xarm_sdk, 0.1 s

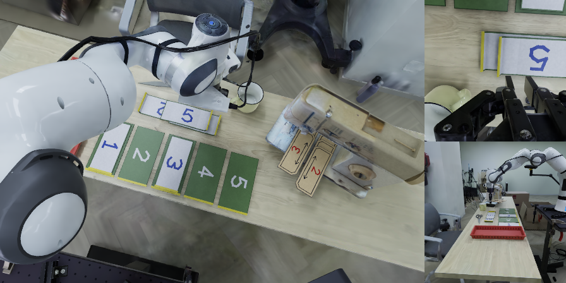R 706 -188 142, 0 0 -100, -1 100 0, 22. Camera 302 -248 910, 34 1 -94, 21 -98 6
arm.set_servo_cartesian([705.6, -188.4, 141.6, -179.9, -0.3, -179.4])
arm.set_gripper_position(209)

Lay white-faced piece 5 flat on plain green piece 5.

arm.set_servo_cartesian([712.3, -191.0, 143.7, -179.8, -0.3, -181.4])
arm.set_gripper_position(210)
